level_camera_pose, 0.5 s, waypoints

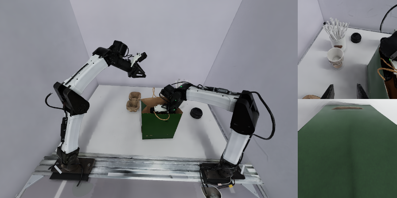R 112 553 416, -31 95 -4, 7 -2 -100, 77. L -22 327 579, 84 52 16, 20 -1 -98, 31. Camera 696, 2 67 74, 100 -3 0
R528638354469595496507498400077 L495582395584552516520499402031

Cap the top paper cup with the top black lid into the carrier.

R528639354470595496507498400083 L495582395584552516520499402030
